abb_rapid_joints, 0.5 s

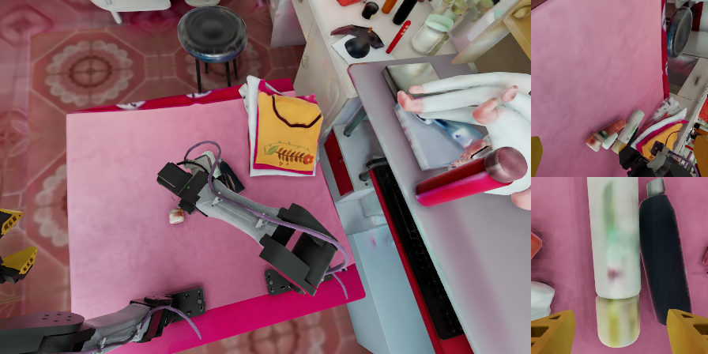R joints 44 104 71 -49 24 31, 299 4 64, 37 -21 -90, 14 -95 28, 56. L joints 66 100 88 -84 49 3, 235 408 204, 66 -38 -65, 61 -25 75, 93. Camera 87 -19 776, 29 -17 -94, -22 -97 11
T_ROB_R: MoveAbsJ [43.7,104.3,70.7,-49.1,24.1,31.0], vmax, fine, tool0;
T_ROB_R: g_MoveTo 55.7;
T_ROB_L: MoveAbsJ [65.6,99.6,87.9,-84.4,48.8,3.2], vmax, fine, tool0;
T_ROB_L: g_MoveTo 93.0;

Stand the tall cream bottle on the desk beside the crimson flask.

T_ROB_R: MoveAbsJ [41.6,107.2,66.1,-39.4,24.0,27.1], vmax, fine, tool0;
T_ROB_R: g_MoveTo 54.9;
